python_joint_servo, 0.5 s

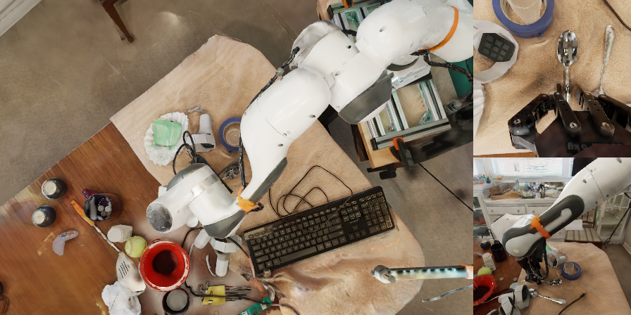R joints 19 58 3 -67 -4 103 -2, 611 236 27, -33 -15 -93, -42 91 0, 28. Camera 555 292 1152, -3 -11 -99, -97 26 0
arm.servo_j([0.339, 1.006, 0.054, -1.166, -0.077, 1.791, -0.030])
arm.gripper.move(0.028)

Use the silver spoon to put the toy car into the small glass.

arm.servo_j([0.339, 0.997, 0.055, -1.179, -0.080, 1.797, -0.028])
arm.gripper.move(0.025)
